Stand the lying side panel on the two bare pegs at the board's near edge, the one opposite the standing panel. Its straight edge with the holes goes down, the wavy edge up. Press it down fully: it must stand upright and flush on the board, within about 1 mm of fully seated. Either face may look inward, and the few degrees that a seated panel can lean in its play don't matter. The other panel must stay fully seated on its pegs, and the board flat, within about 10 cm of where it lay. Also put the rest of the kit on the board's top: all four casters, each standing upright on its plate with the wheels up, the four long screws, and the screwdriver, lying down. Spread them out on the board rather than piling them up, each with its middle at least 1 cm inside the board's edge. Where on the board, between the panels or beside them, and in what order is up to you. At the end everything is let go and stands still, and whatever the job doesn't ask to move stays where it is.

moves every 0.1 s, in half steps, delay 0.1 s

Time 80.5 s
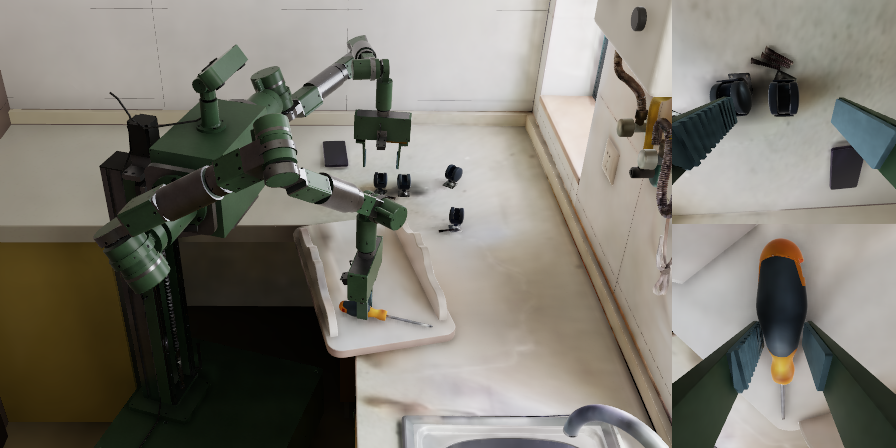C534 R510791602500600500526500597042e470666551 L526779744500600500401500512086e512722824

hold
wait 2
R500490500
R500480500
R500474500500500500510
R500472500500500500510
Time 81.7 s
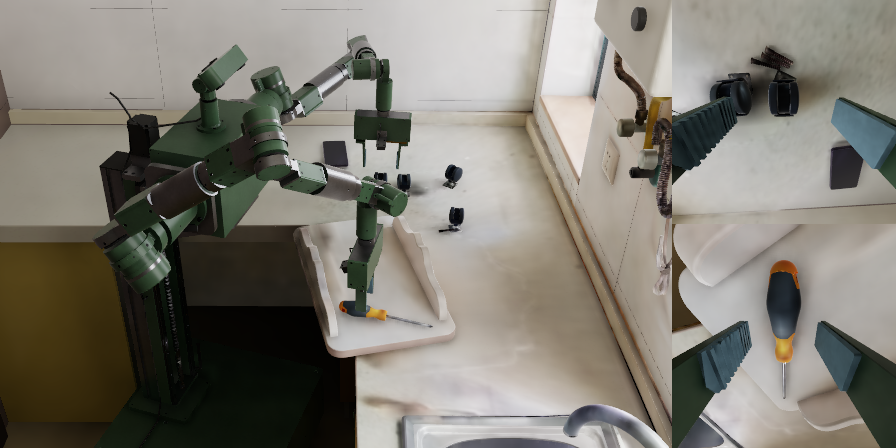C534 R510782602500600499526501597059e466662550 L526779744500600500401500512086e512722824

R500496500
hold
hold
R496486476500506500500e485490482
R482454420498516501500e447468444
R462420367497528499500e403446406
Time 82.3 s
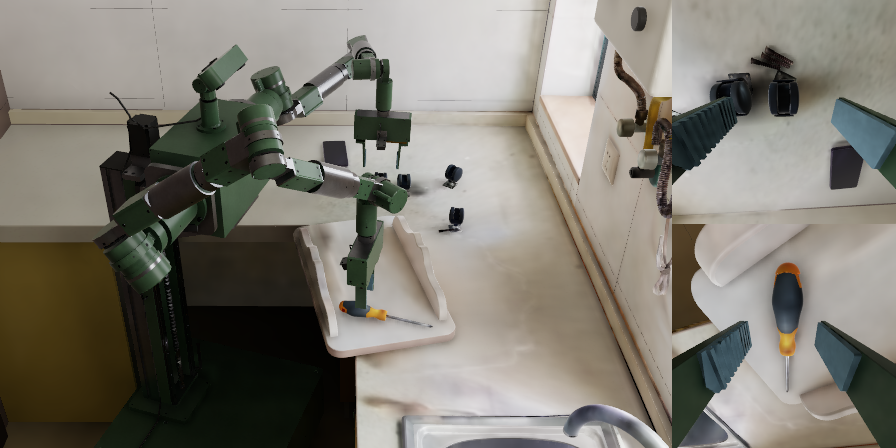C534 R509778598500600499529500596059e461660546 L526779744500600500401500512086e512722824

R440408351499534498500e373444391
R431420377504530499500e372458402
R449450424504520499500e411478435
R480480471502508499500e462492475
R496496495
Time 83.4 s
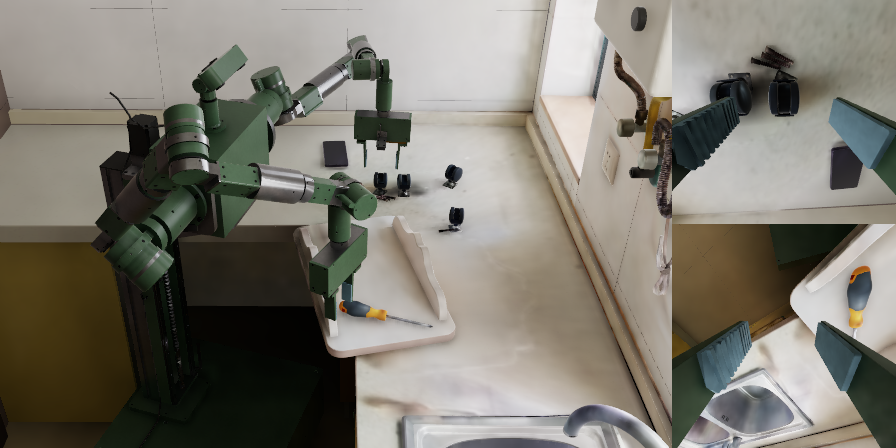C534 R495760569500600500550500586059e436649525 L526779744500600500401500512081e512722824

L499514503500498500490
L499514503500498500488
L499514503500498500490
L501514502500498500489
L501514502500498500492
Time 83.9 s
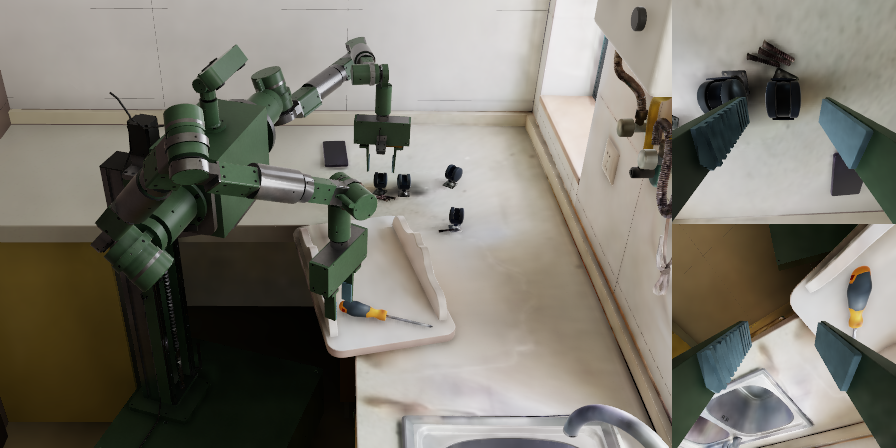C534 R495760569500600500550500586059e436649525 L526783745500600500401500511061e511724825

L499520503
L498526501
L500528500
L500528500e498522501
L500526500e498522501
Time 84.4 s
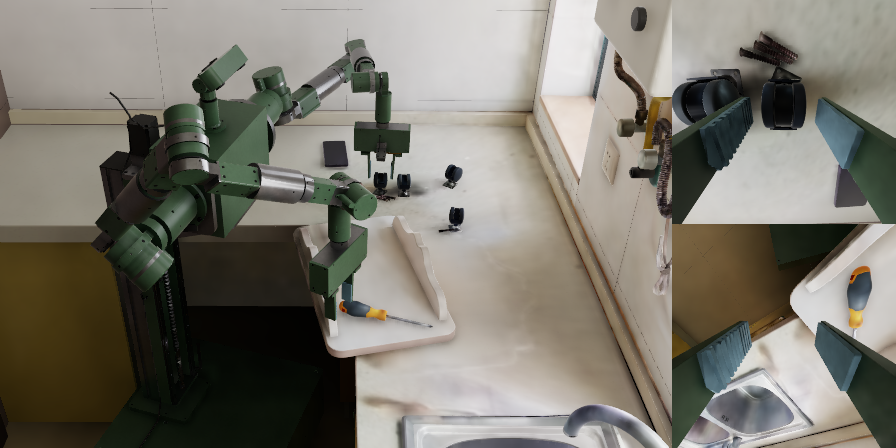C534 R495760569500600500550500586059e436649525 L526789745500600500401500510057e510726825

L496526501
L498514501500500500460
L500504500500500500460
L500500500500500500460
L500500500500500500467
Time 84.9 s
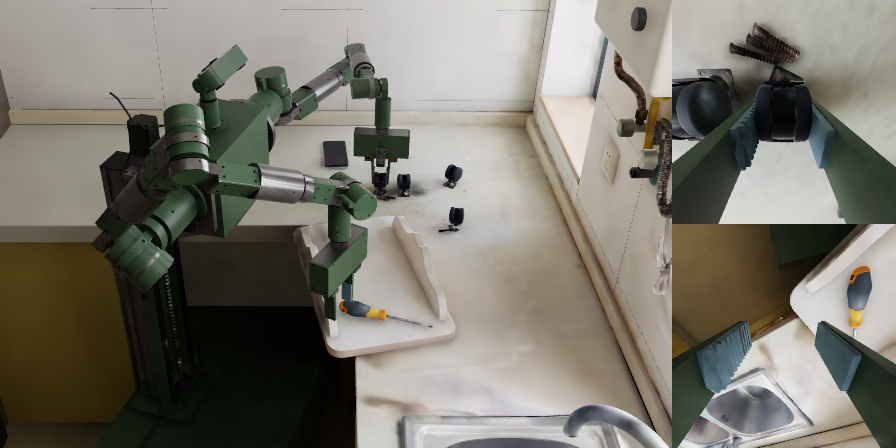C534 R495760569500600500550500586059e436649525 L526792745500600500401500510034e509729826

L500500500500500500467
L500500500500500500467
L501498508
L501496516
L500492519
L500488519
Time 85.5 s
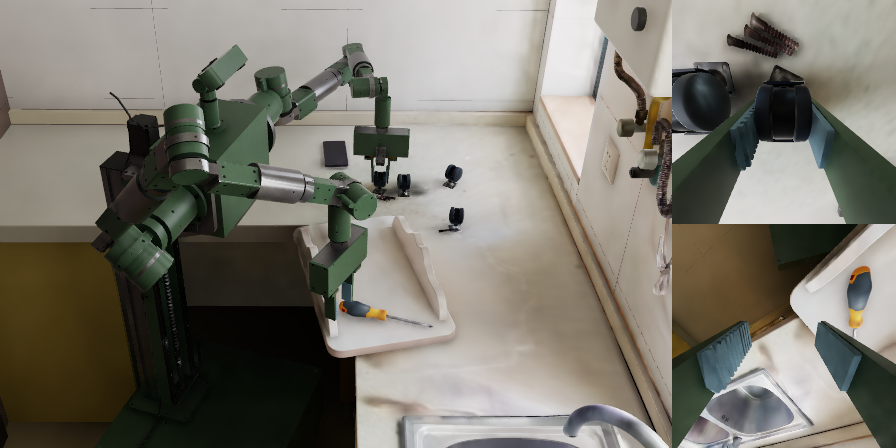C534 R495760569500600500550500586059e436649525 L526792747500600500401500510034e508729827

L501480510
L501474502
L500482500
L500482500
L500476500
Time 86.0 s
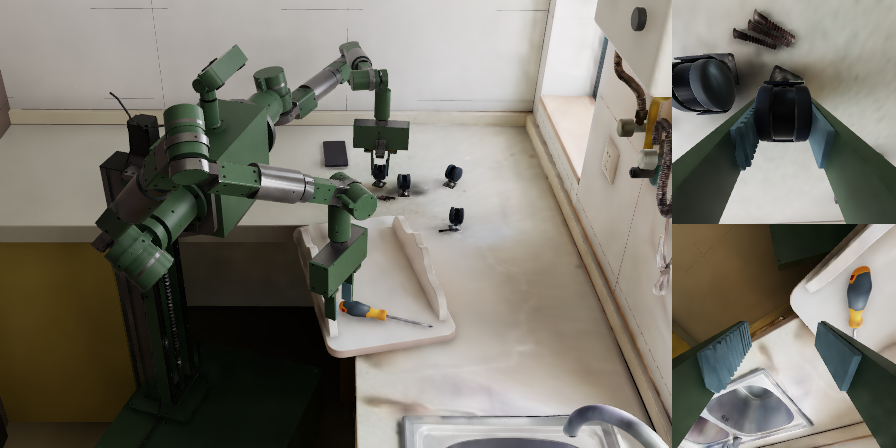C534 R495760569500600500550500586059e436649525 L526787749500600500401500510034e506728828

L502484499
L502484499
L500476500e509504495
L500482500e507508496
L498484501
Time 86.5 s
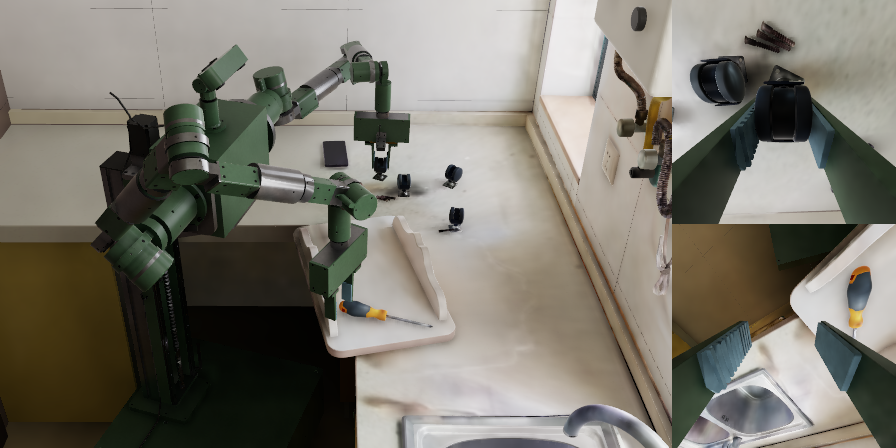C534 R495760569500600500550500586059e436649525 L526782749500600500401500510034e507728827

L500476500
L502484499
L500484500
L500476500
L501482497
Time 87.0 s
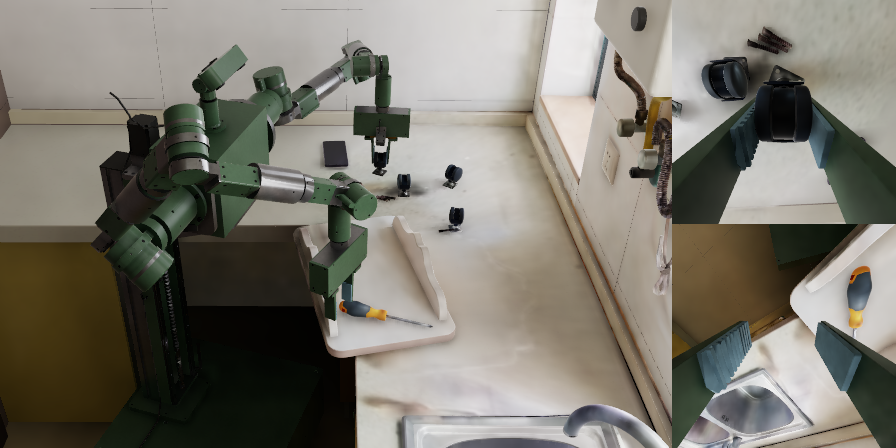C534 R495760569500600500550500586059e436649525 L526777749500600500401500510034e508727827

L499482498
L500476500
L502474499
L500474500
L500486500
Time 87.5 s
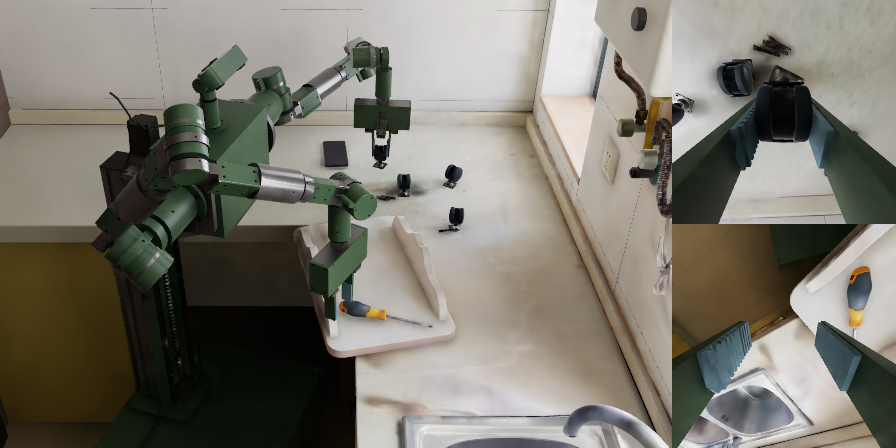C534 R495760569500600500550500586059e436649525 L526771749500600500401500510034e510725826

L500496500
hold
hold
L504498494e505498496
L510494480e520492485
L520490459498502501490e539486470
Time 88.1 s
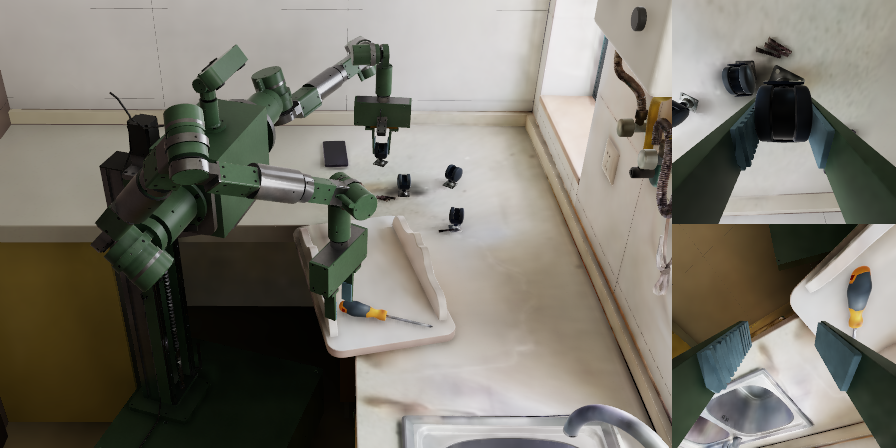C534 R495760569500600500550500586059e436649525 L527770748500600500401500510034e512724824

L528486438e556478452
L531482418498502501490e571470434
L533480398496502501490e580466416
L531478380e584462398
L524480363e583458377
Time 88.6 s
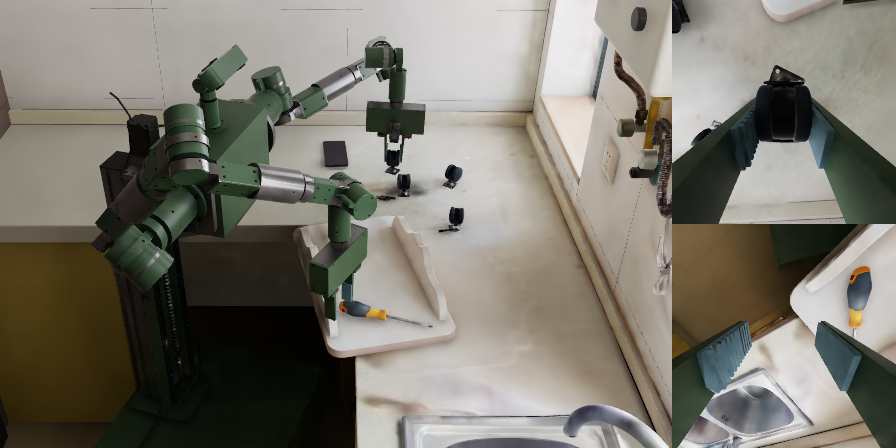C534 R495760569500600500550500586059e436649525 L534765728499600498401499511034e528717807

L513482350498502501490e578456362
L499486340e567456349
L486490334501502502490e555458336
L472496330e541460326
L456502331e523464324
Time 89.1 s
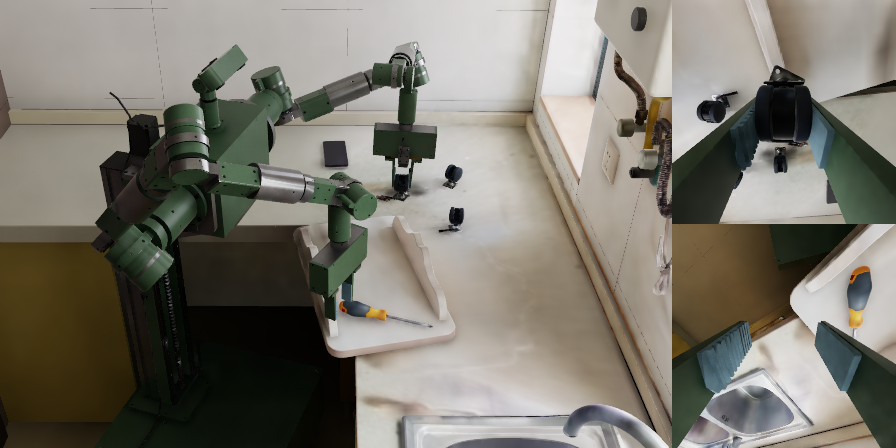C534 R495760569500600500550500586059e436649525 L535762687498600497401498511034e545706769

L443508338502502499490e507470327
L434514347504502499490e491476330
L426518360e478482341
L423522376504500499490e469486358
L424524393e464490373
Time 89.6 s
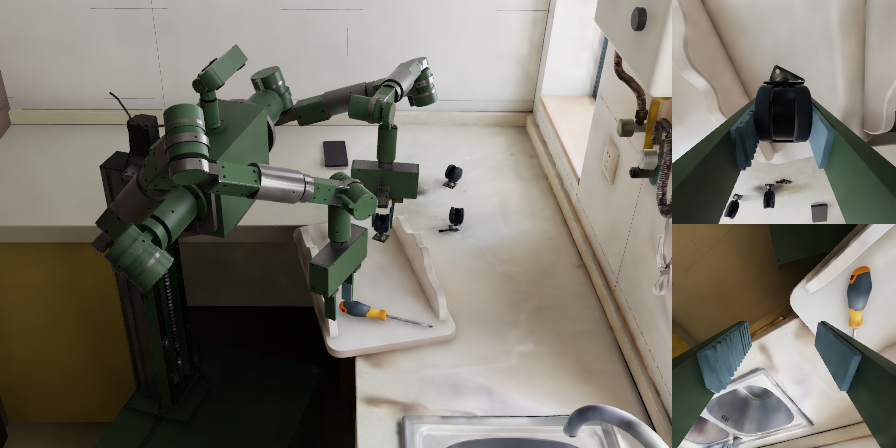C534 R495760569500600500550500586059e436649525 L519765647498600499401498510034e545700727

L428522412e462496394
L439518432501502497490e466498418
L454514452e473498439
L474510473e484500465
L490504489e494500487
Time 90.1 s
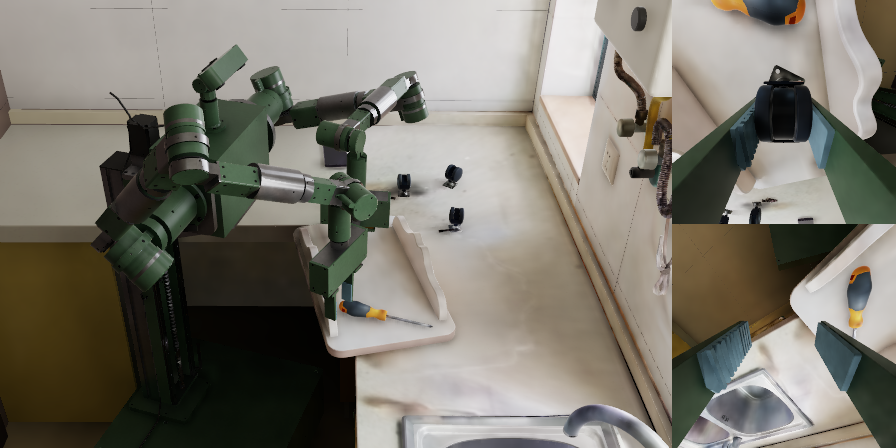C534 R495760569500600500550500586059e436649525 L504770628499600500401499511034e537698704

hold
hold
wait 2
L500508500
L500516500
L500520500
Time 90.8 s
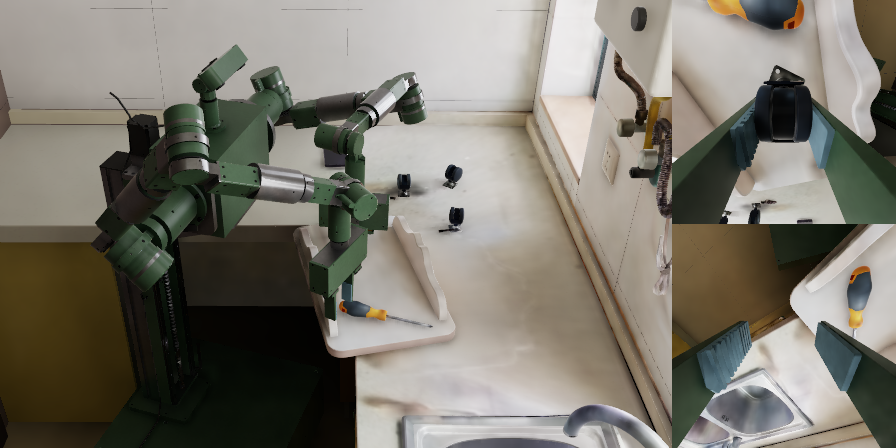C534 R495760569500600500550500586059e436649525 L504771627500600500401500511034e537699703

L500520500
L502520499
L502520499
L500522500
L500522500
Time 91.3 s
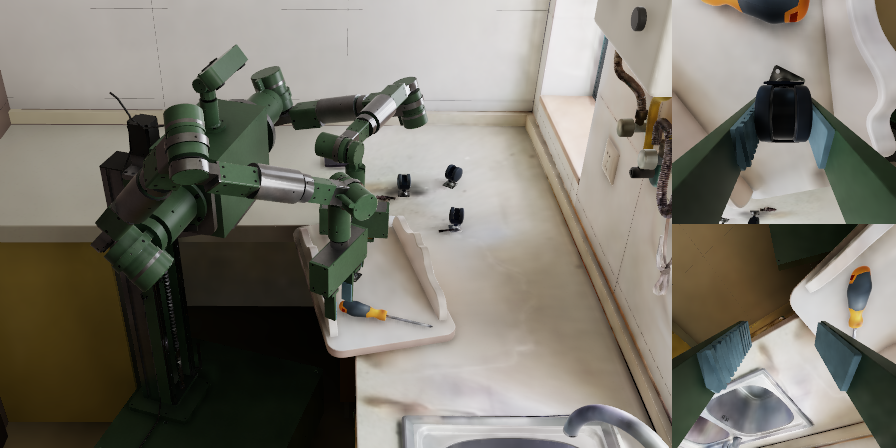C534 R495760569500600500550500586059e436649525 L504776627500600500401500511034e537702702

L500522500
L500522500
L500522500
L500520500
L500520500
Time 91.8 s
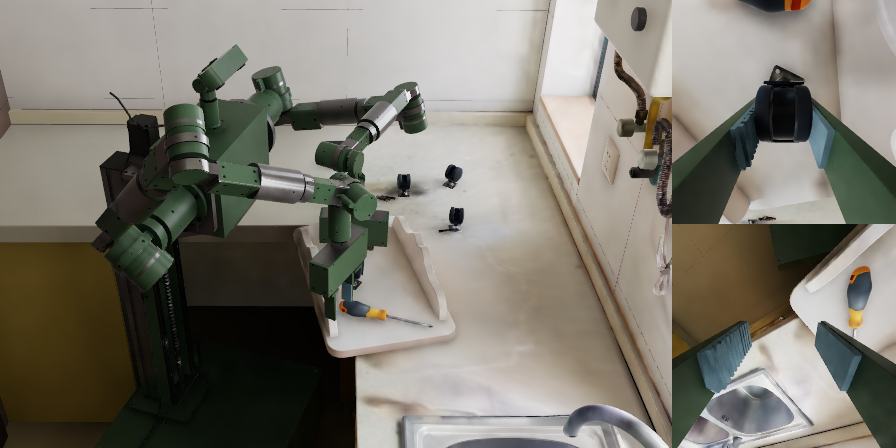C534 R495760569500600500550500586059e436649525 L504782627500600500401500511034e538705702

L500522500
L500520500
L500518500
L502510499500498500518
L501504502500498500518
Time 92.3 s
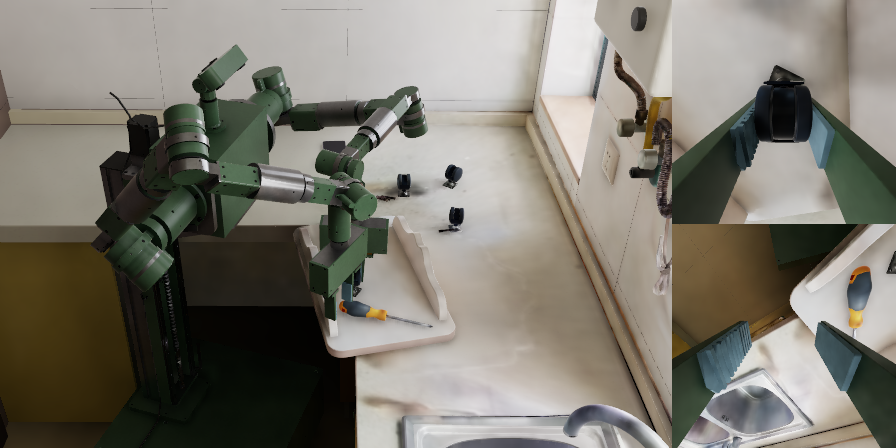C534 R495760569500600500550500586059e436649525 L504787627500600500401500510036e538708702

L500500500500500500513
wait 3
L500492500
L500482500
L500476500500500500507
L500472500500500500507
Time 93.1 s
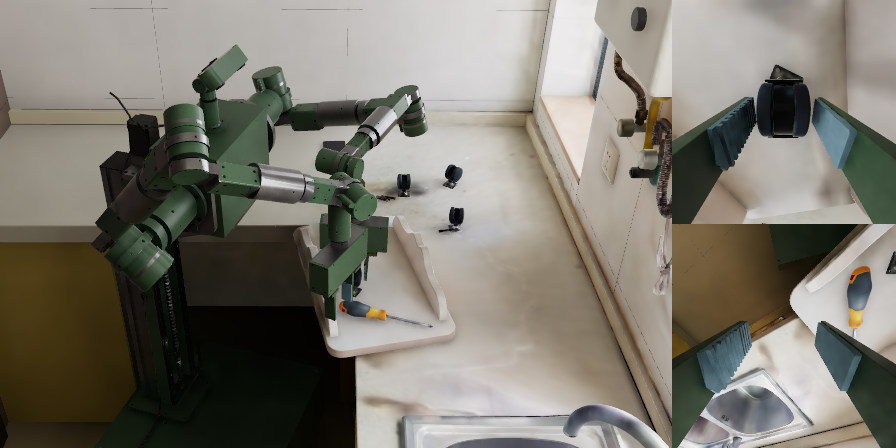C534 R495760569500600500550500586059e436649525 L504785627500600500400500510053e538707702

L500472500500500500507
L500474500500500500505
L500474500
L500472500
L500472500
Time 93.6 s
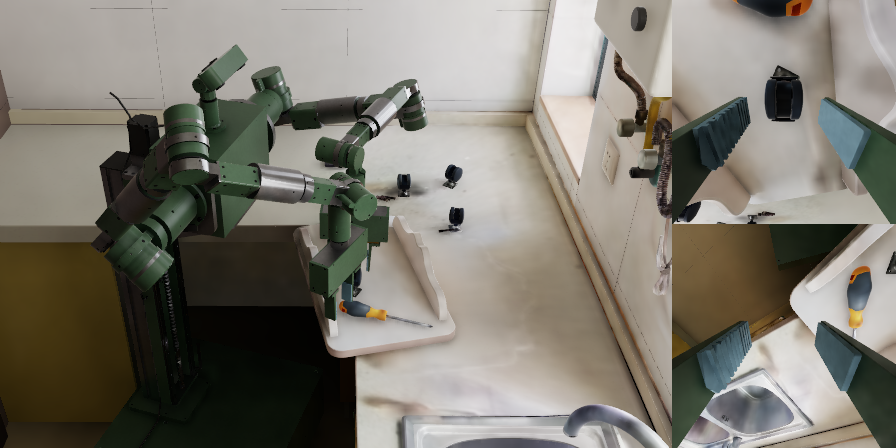C534 R495760569500600500550500586059e436649525 L504778627500600500400500509062e538703702

L500472500
L500472500
L500472500
L500476500
L500478500
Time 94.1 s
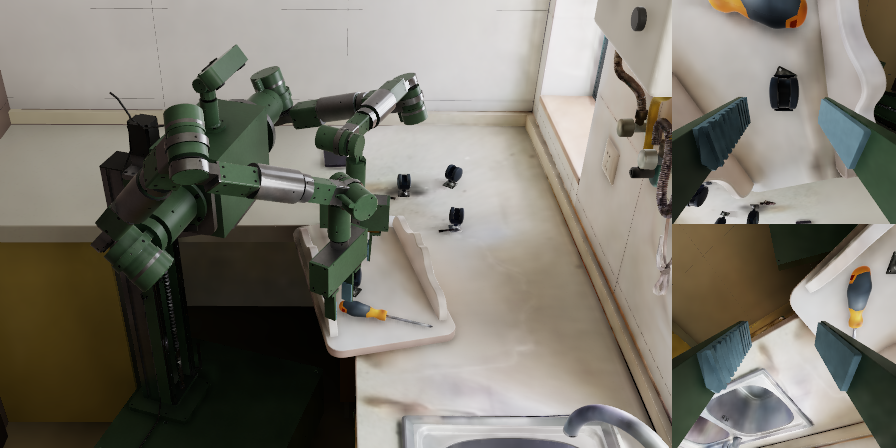C534 R495760569500600500550500586059e436649525 L504771627500600500400500509062e537699703

L500486500
L500496500
hold
hold
L508498504e502498506
L525496517e510498522
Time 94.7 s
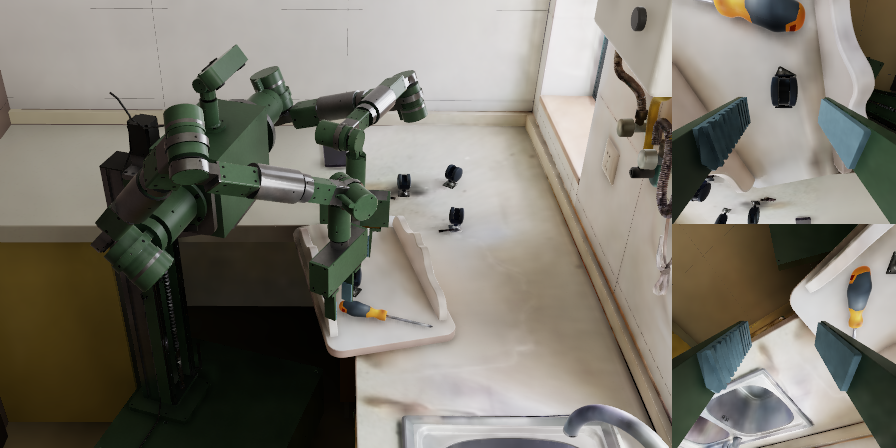C534 R495760569500600500550500586059e436649525 L504768627500600500400500510062e537697704

L548494537499500498500e522500547
L570490557e530500572
L586490579499498496500e536502595
L596490598e536506619
L600492616497498499500e533510637
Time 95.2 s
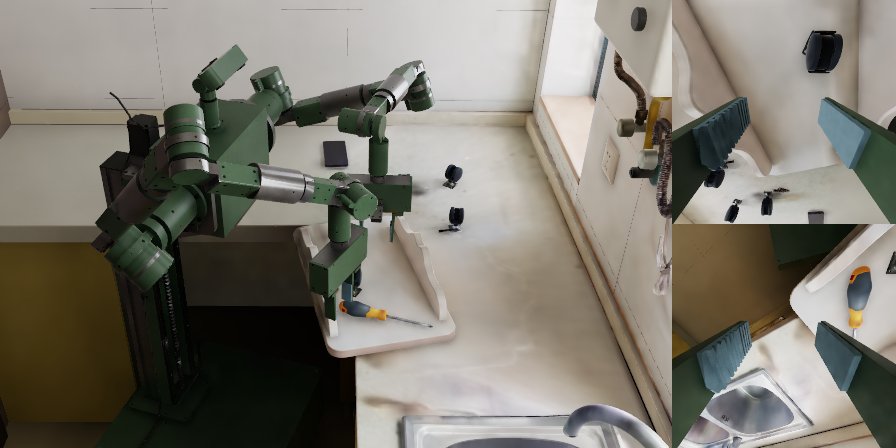C534 R495760569500600500550500586059e436649525 L520766641501600499400501510062e543698721

L600496633497496499500e524514652
L592502648e512520661
L581508659501496497500e498526665
L566514666e484530668
L548518669e468536669
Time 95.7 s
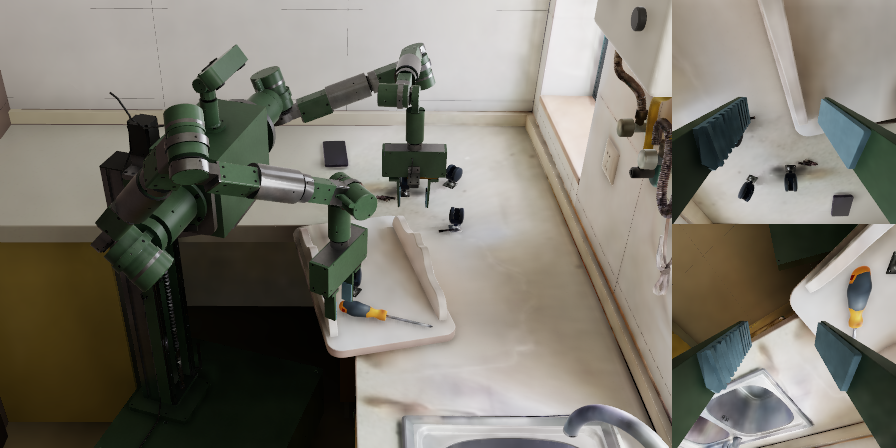C534 R495760569500600500550500586059e436649525 L544766679503600499400503508062e546703761

L531522669501496502500e453540663
L516526661e441542651
L502528649501496502500e432542637
L488530635e429540621
L480528616501496504500e427538603
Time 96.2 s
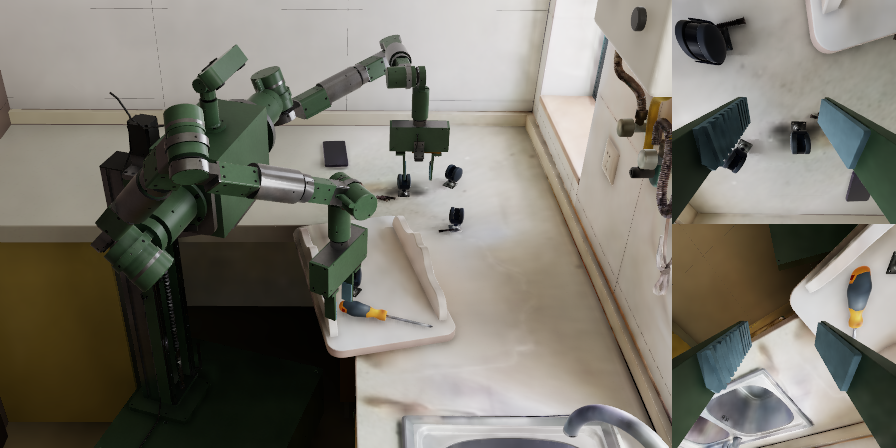C534 R495760569500600500550500586059e436649525 L549773720502600500400502507062e533712800

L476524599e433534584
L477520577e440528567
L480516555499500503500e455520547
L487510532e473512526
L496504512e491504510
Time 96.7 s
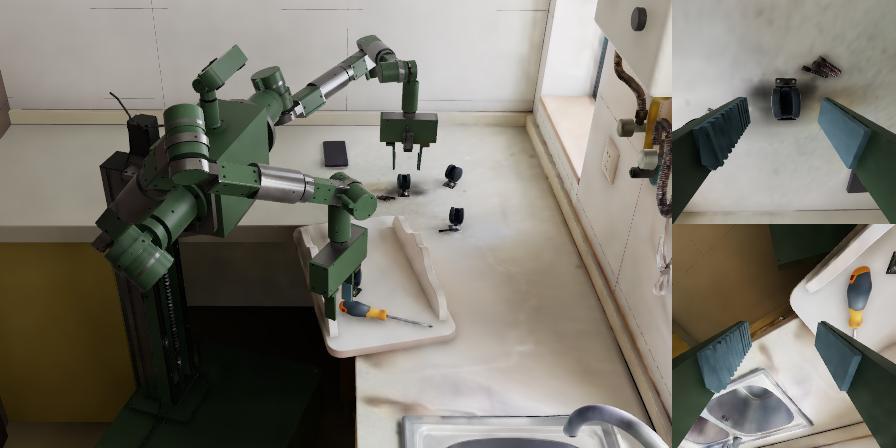C534 R495760569500600500550500586059e436649525 L544778741500600500400500506062e519720818

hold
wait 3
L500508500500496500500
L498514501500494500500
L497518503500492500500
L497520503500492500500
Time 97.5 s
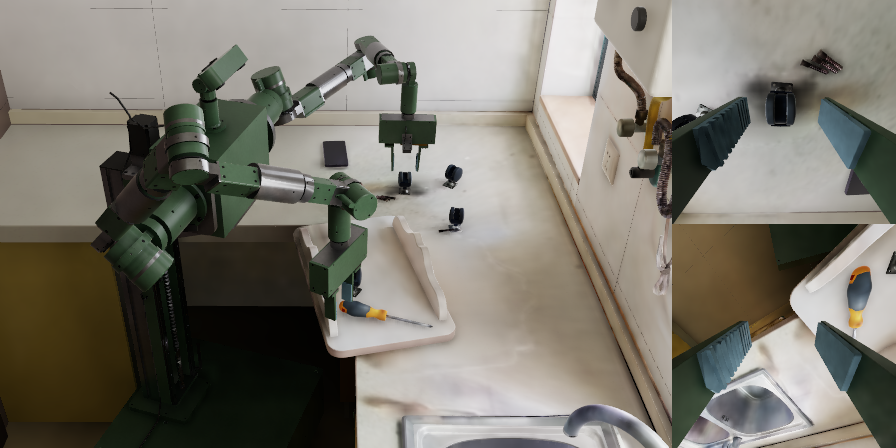C534 R495760569500600500550500586059e436649525 L543780742500600500400500503062e517721820

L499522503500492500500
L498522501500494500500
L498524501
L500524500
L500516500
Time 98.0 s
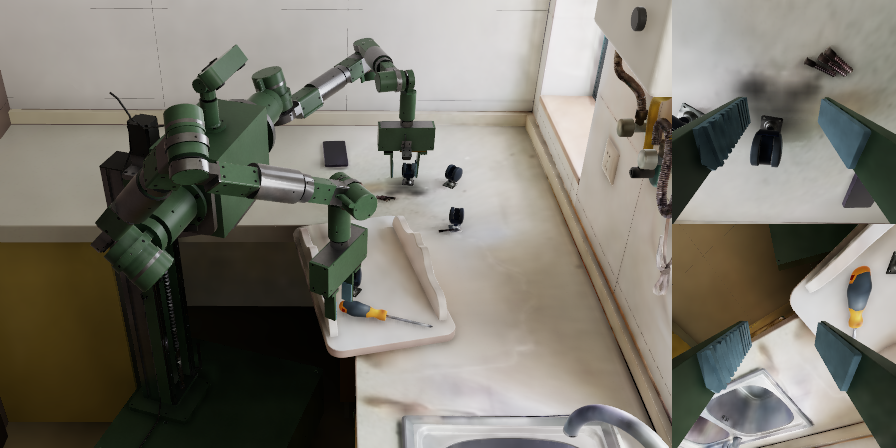C534 R495760569500600500550500586059e436649525 L543786743500600500400500498062e516723821

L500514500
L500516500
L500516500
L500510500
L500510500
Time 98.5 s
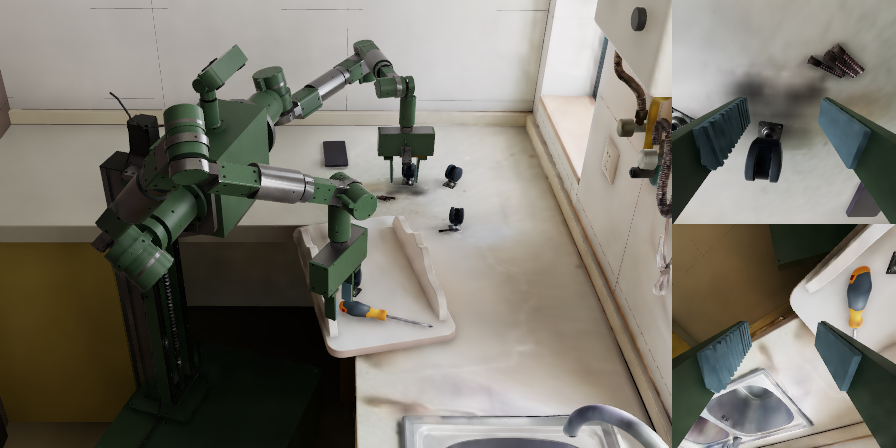C534 R495760569500600500550500586059e436649525 L543790743500600500400500498062e516724821

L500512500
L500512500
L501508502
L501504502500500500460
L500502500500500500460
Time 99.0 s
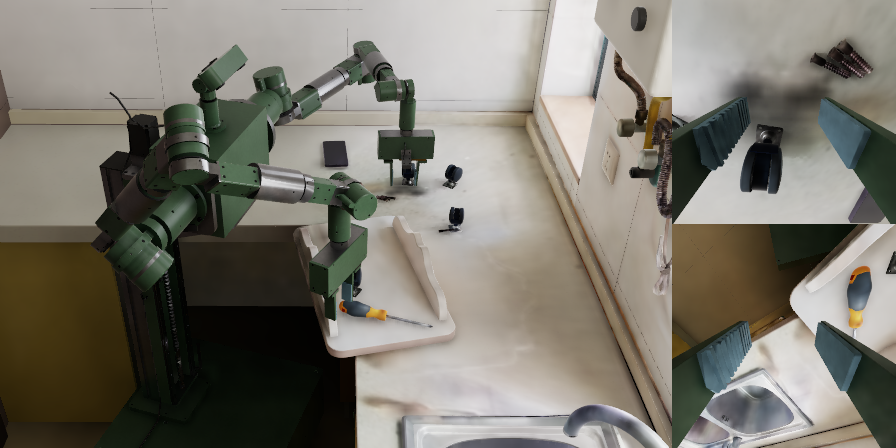C534 R495760569500600500550500586059e436649525 L543792743500600500400500498055e516725821

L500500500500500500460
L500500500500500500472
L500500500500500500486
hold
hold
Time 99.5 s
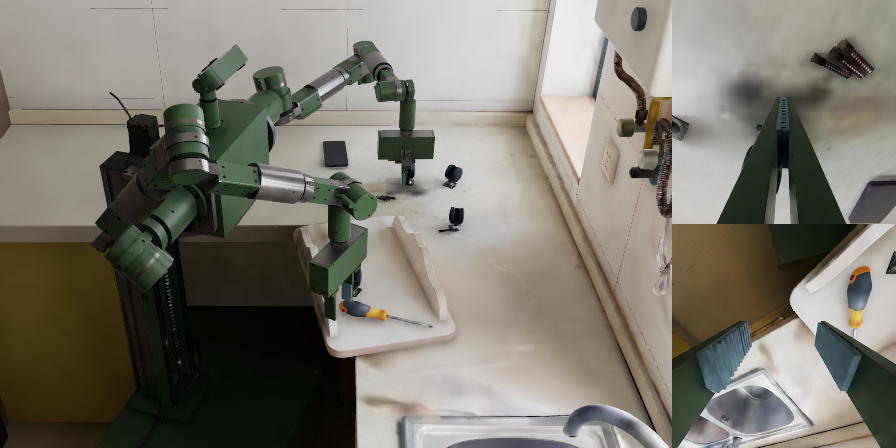C534 R495760569500600500550500586059e436649525 L543793743500600500400500498000e516725821

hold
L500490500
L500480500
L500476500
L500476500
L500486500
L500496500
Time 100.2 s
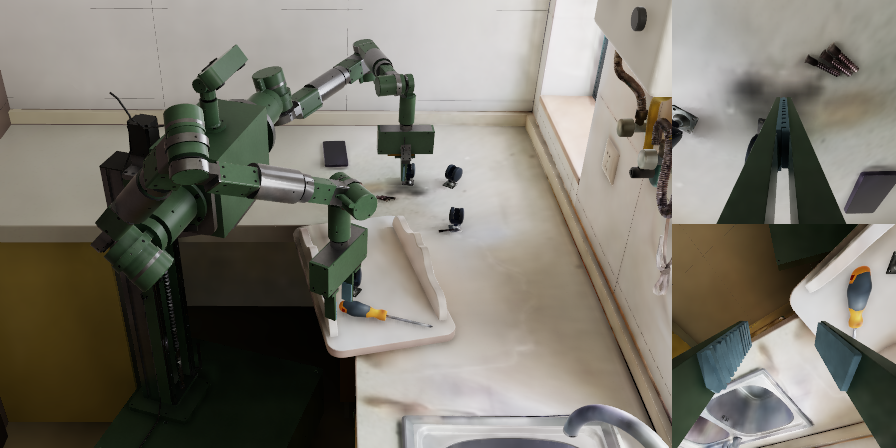C534 R495760569500600500550500586059e436649525 L542788743500600500400500498000e516724821

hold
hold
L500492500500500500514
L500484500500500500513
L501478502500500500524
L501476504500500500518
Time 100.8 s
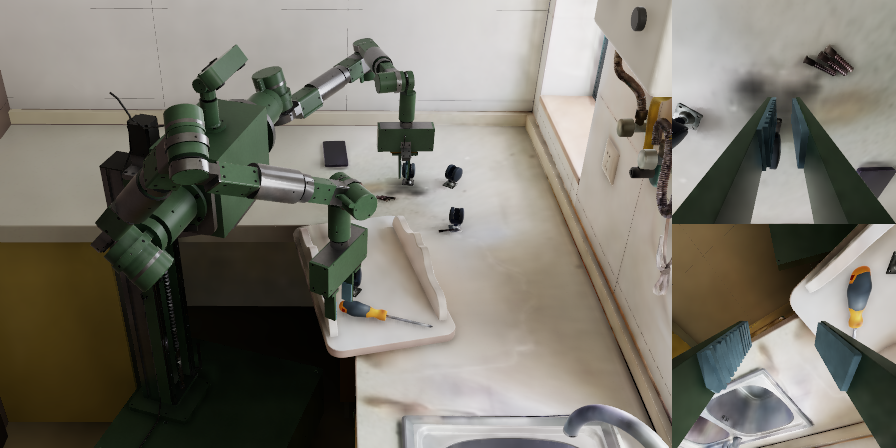C534 R495760569500600500550500586059e436649525 L542786743500600500400500498020e516723821

L504478511500500500518
L506482519500502500512
L508490523500504500509
L507496521500502500506
L504498520500502500500
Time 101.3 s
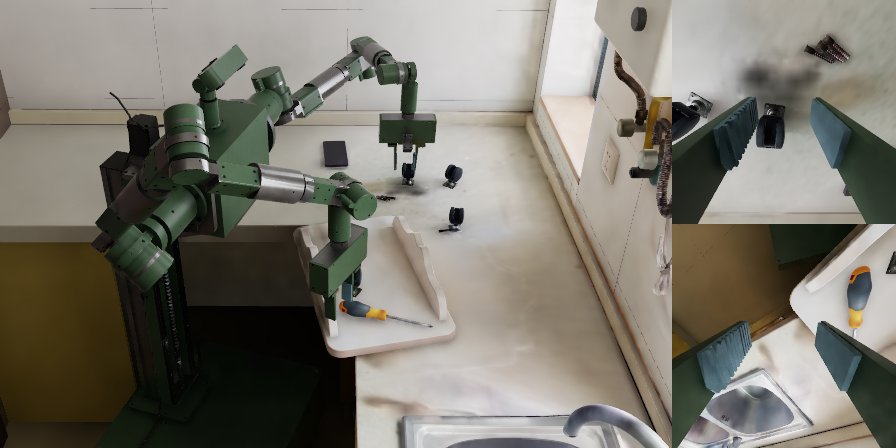C534 R495760569500600500550500586059e436649525 L543781747499600500400499500048e514722822

L504500520500502500506
L506500517500502500506
L505500515
L503500514
L501500510
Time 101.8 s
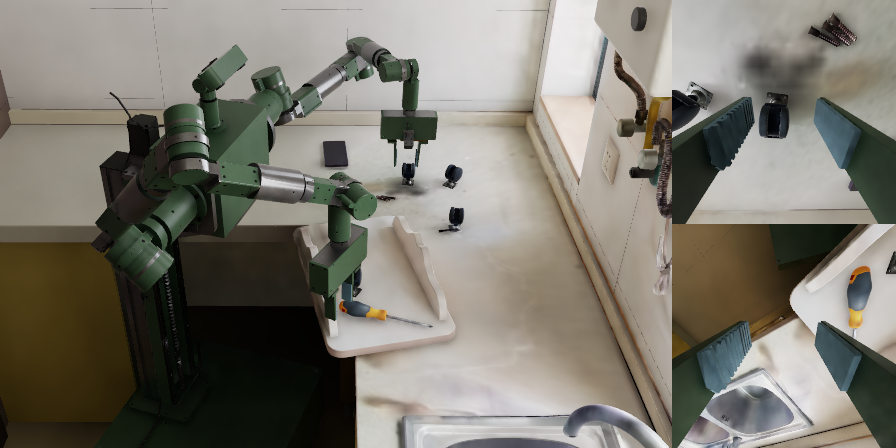C534 R495760569500600500550500586059e436649525 L544781751499600500400499502055e511724825

L503500509500502500505
L503500509500502500505
L503500509
L503500509
L503500508
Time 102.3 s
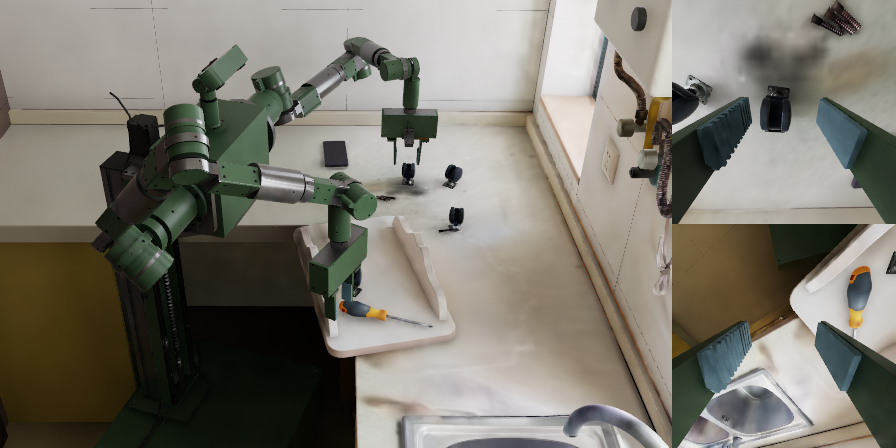C534 R495760569500600500550500586059e436649525 L545781754499600500400499503059e509724826

L503500508500502500500
L503500508
L502500506
hold
L501500504
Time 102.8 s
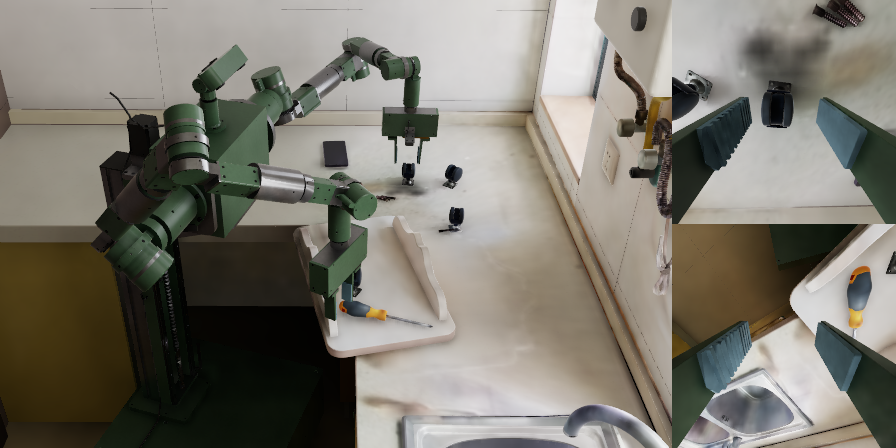C534 R495760569500600500550500586059e436649525 L546781755499600500400499504059e508725827

L502500506
L502500506
L502500506
L502500506500502500500
L502500506
